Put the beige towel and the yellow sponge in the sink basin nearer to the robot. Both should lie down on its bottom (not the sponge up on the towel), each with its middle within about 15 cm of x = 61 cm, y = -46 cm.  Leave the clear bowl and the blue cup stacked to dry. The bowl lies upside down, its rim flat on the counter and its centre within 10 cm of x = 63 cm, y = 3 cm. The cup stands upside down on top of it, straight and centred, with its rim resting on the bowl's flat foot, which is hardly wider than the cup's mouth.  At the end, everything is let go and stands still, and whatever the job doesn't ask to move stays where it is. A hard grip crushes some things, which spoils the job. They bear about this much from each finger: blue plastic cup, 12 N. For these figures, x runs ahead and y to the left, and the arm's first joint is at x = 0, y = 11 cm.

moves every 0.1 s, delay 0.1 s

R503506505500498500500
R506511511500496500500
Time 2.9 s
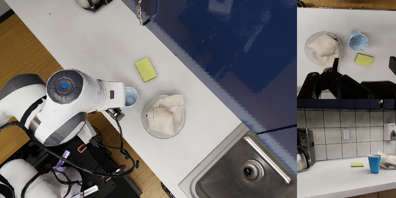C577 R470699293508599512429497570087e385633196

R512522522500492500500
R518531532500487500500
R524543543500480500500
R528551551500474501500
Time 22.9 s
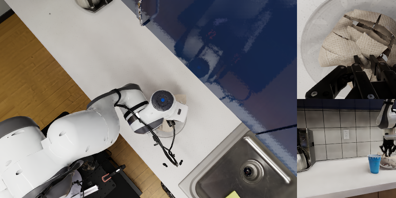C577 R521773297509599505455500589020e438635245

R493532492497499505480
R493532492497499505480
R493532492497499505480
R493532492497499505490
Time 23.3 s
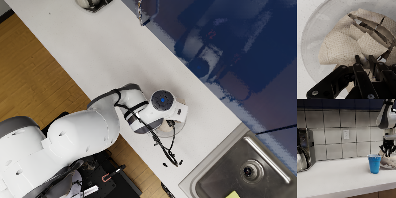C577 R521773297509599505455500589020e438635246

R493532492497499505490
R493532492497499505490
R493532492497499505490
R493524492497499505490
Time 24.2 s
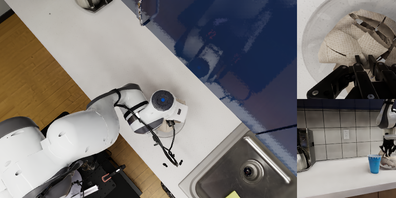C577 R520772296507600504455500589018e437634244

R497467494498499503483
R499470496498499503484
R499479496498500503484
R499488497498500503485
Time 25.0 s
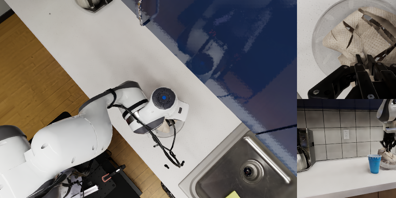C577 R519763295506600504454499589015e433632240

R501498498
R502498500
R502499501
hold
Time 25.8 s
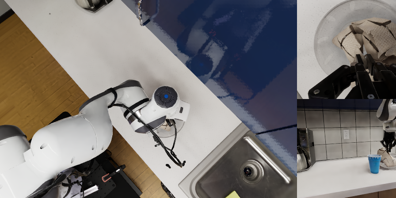C577 R519762295504600503454500589014e433632240

R501502500
hold
hold
hold
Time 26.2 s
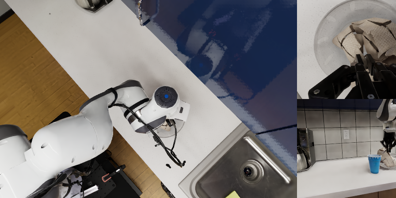C577 R519763295504600502454500589014e433632240

hold
R500491500
R500482500501500499490
R500464500503500497490
R498448499505500495490
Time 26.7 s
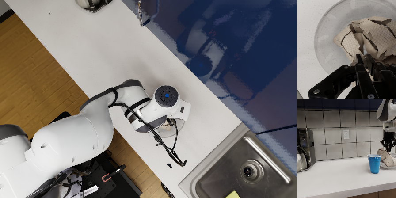C577 R521760295506600503454500589014e432631239

R499430495507501492490
R500417492509501490490
R516431476510501488490
R530451462511501488490
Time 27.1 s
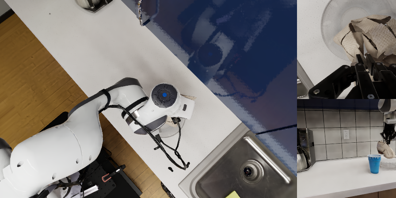C577 R526740296516598510454498589013e426628231

R545481449509501488490
R557503445508501488490
R562516448506501490490
R565521452504500491490
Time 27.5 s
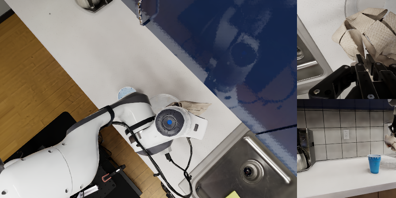C577 R541734279526595517457496590013e425627226

R570521454501500493490
R575519455499500494490
R579517455497501495490
R581517455496501496490
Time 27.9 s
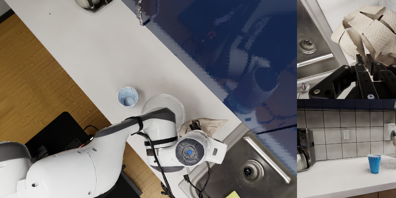C577 R560739264531594516459498591013e436631231

R581518454495501498490
R580520454495500499490
R579520454495500500490
R580520454496500500490
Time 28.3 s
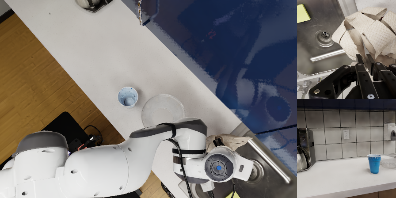C577 R581744249533594509462504592013e451640237

R579525456497500500490
R580530458498500499490
R577542465
R575553470500499498490
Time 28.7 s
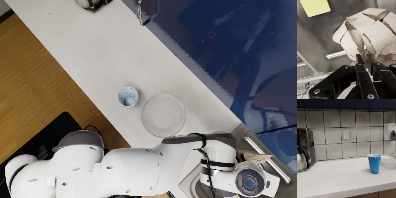C577 R602750234533594503464510593013e467654237

R567566481502498497490
R560576488503498496490
R551581497503498496490
R546582500503499496490
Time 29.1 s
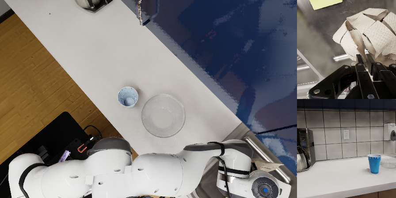C577 R616771229533594502464511593013e481674235

R538574501503499495490
R531566499504500495490
R518554495504500495490
R508544491505501495490
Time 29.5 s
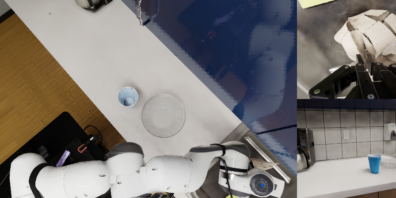C577 R621794229533594501462512592013e488693233

R498535488505501495490
R492530486504501496490
R489523486504500496490
R487520487503500497490
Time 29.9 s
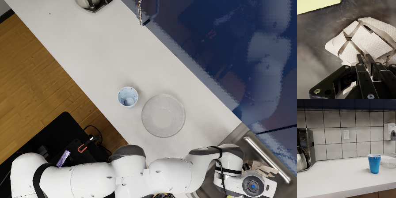C577 R620803227535594502463511592012e489699232

R489514490503500498490
R493507494503500498490
R496502497503500498490
R498500498503500498490
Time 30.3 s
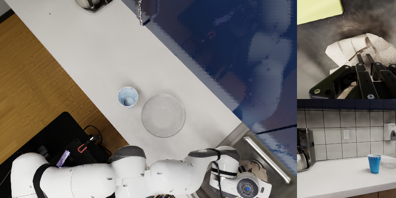C577 R618807225535594502463511592012e489699231

R498499497503500498490
R498499497503500498490
R497499497503500498490
R497499497
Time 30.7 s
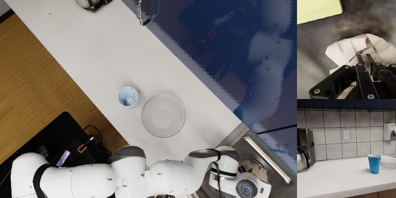C577 R619808225537593504464510593012e489699231

R497498499
R498497500
R499496501
R499498501
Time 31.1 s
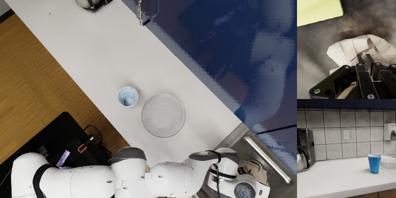C577 R618807225537593505464509593012e489698230

hold
hold
hold
hold
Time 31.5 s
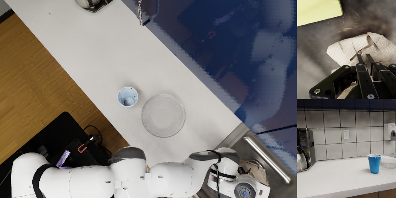C577 R618807225537593505464509593012e489697230

hold
hold
hold
hold
R501500500500500500540
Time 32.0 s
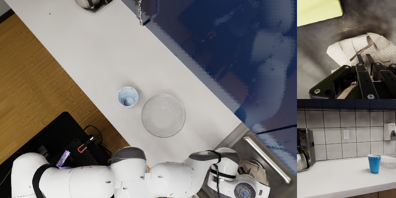C577 R617807225537593505464509593012e489697230

R501499500500500500540
R501498500500500500540
R501498500500500500540
R499490500500500500540
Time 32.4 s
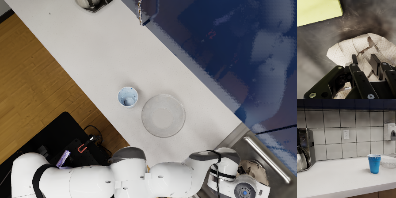C577 R618807225537593505464509593038e489697230

R497483499500500500540
R492467499500500500540
R487452499500500501531
R481434499500500501523
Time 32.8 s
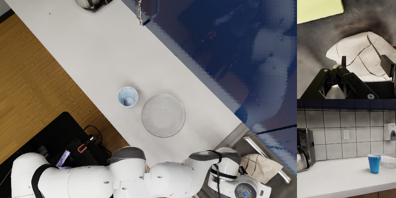C577 R618801225538592505464509593072e488691231

R475421499499500502515
R464416503499500504506
R453417509498500506500
R440428520498500508488
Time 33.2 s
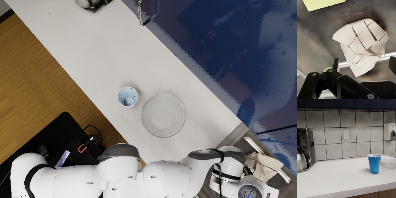C577 R615778226540592506464510593087e481674233

R431437529497501510488
R423455539496502511490
R419467546496503511500
R419481550496503511500
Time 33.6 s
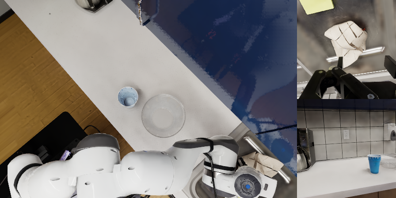C577 R598761238534594504461510592074e469656239

R420490551496504511500
R423494550495504511500
R426495548495504510500
R428494548494504510500
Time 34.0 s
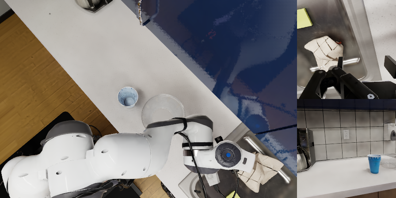C577 R577760257525597501460509591074e456645245

R430492548494504509500
R432491548494504509500
R434490547494504508500
R436490546494505508500
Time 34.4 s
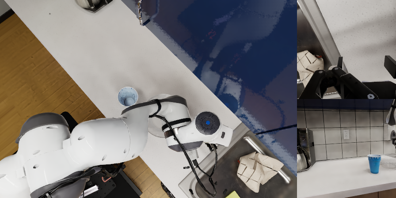C577 R556761276516599497459509591074e446640248

R438490546494505507500
R440489546494505506500
R441489547494504506500
R441489548494504505500
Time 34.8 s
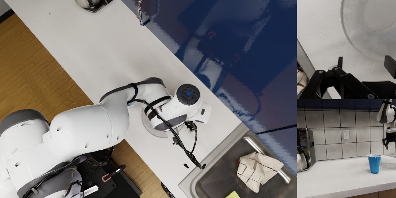C577 R535760293508599494459509591074e438637250

R443490548495504504500
R448492544495504502500
R453495540496504501500
R464502529496504499500
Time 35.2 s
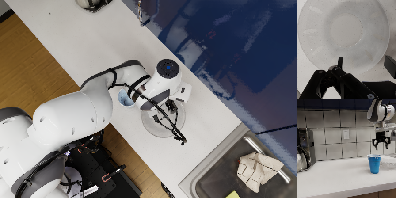C577 R517760311504600492459508591074e433636252

R473508521496504499500
R485509511496504498500
R495510505497504498500
R504506501497504497500
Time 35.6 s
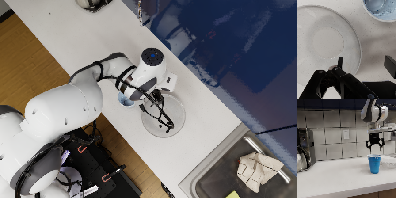C577 R506763317502600491459509591074e431636254

R509503500497504497500
R511501500498504496500
R512499501498504496500
R512499501498503496500
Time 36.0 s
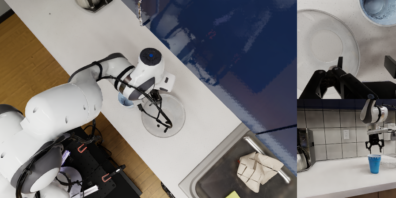C577 R506765317502600491459509591074e430636254

R511499501498503496500
R511499501498503497500
R509499502499502498500
R507499502
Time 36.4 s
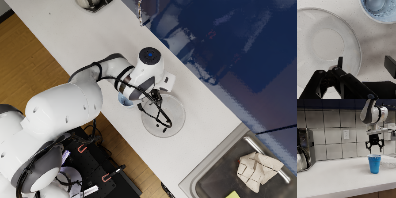C577 R507764317504599490462511592074e431636255

R505499501
R503500499
R502500498
R501499498
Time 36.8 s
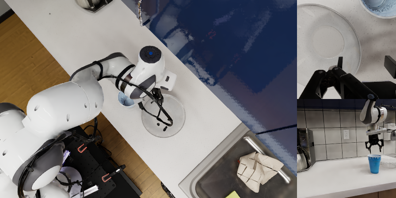C577 R508765318505599489462512592074e431637255

hold
hold
R498499499
R498499499
R498499499
R498499499
R498499499
R498499499
R498499499
R498499499
R498499499
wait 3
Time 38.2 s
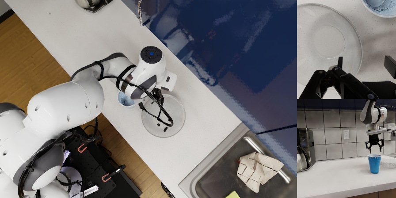C577 R509765317505599489462512592074e431637255

R499507499
R499514498
R500524497
R501533497
R503534498
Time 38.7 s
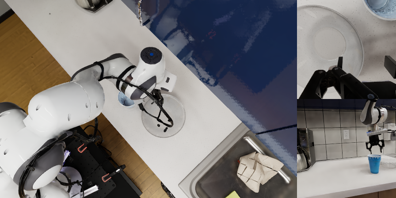C577 R508767316504599487462513591074e432637256

R503532500
R503523502502501499460
R503515504503501500460
R502510506503501500460
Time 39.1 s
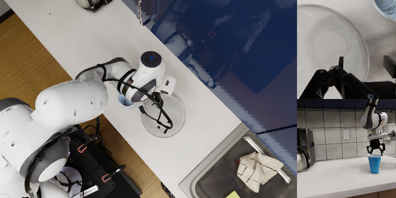C577 R508774314504599485461515591062e433639259

R502507506504501499460
R503507506504501499460
R503507506504501499460
R501507504503501500465
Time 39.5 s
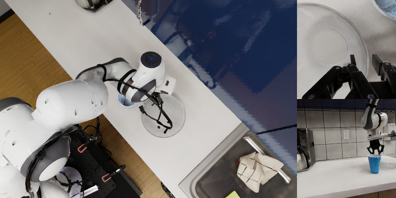C577 R509774315505599487462513591026e433640260

R500506502502501500474
R500504501501500500483
R500501500500500500492
hold
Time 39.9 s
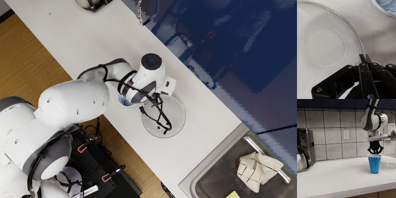C577 R509775316505599489462512592003e434640260

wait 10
R500491500501501501497
R501482500503501501497
R504468501510503504497
R507453502516504506497
R510444502524505509497
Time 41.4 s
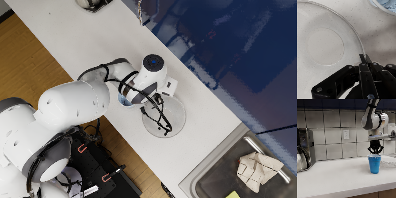C577 R511772317502600495464505593003e434639257

R510440501529506511497
R508445499533505511497
R506451499534505511497
R505457501534504511497
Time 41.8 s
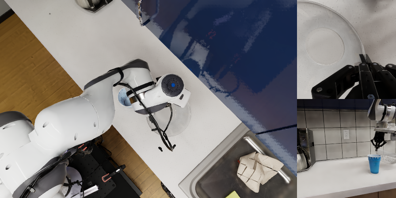C577 R517757317493596528472471592003e435634247

R505461503534503511497
R507464506535503510497
R509466507535503509497
R511468507536503508497
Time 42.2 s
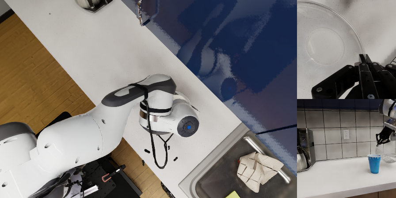C577 R520749317486579560482438577003e437633241

R513470508536503507497
R515475507536503507497
R517479507535503507497
R519482507535503506497
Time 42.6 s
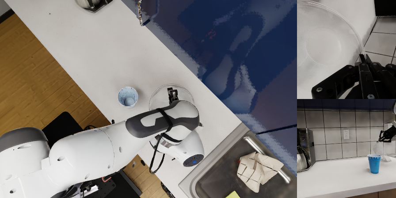C577 R524741317485550585491413549003e443635238

R521483507536503506497
R523487507536503505497
R523491506537503505497
R523498506536503504497
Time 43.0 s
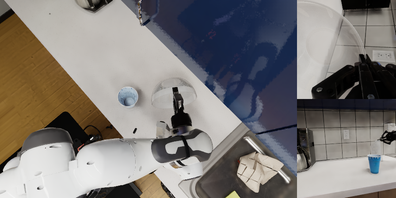C577 R529737317488515598498401515003e454642239

R523504505536503504497
R522509504533503503497
R520511504531502502497
R517511503526501501497
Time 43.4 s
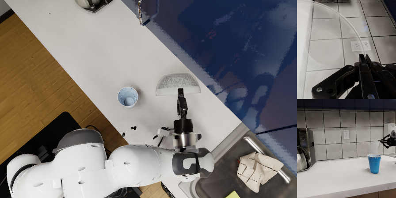C577 R535741317495483598502402483003e468655239

R514510503522501500497
R510508504515499500497
R506506504510498500497
R503503504506497500497
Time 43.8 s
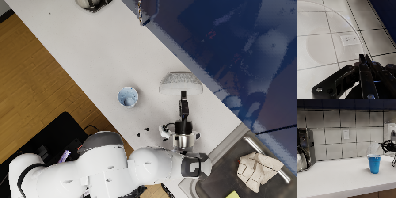C577 R538747317499467594501406467003e477666239

R502501504504497500497
R501500504503497500497
R500500504502497500497
R499499504502497500497
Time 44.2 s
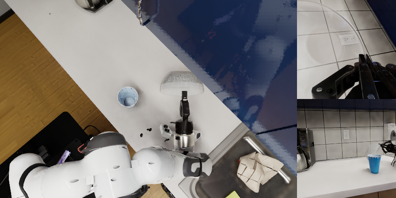C577 R539747317498465594501406465003e478669239

R498499504502497500497
R498499504502497500497
R498499504502497501497
R498499503502497501497
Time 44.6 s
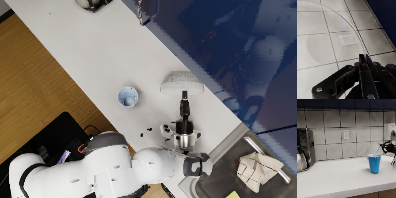C577 R539747317498465594501406465003e479670239

R498499502
R498499501
R498498501
R498498501
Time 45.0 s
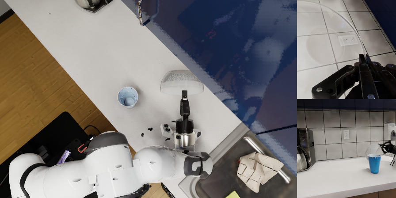C577 R539747318497464593501407464003e479671239

R498498500
R499498500
R499498500
R499498500
